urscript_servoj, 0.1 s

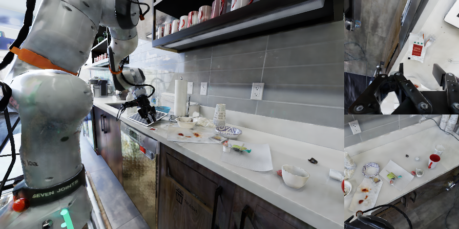R joints 20 22 26 -113 -40 112 136, 468 303 57, 18 -47 -86, 93 36 -1, 55. Camera 17 -424 289, 63 75 -21, 77 -64 3
servoj([0.3410, 0.3765, 0.4593, -1.9678, -0.7031, 1.9618, 2.3783])
rq_move(94)

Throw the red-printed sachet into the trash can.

servoj([0.3377, 0.3798, 0.4585, -1.9692, -0.7001, 1.9686, 2.3750])
rq_move(93)
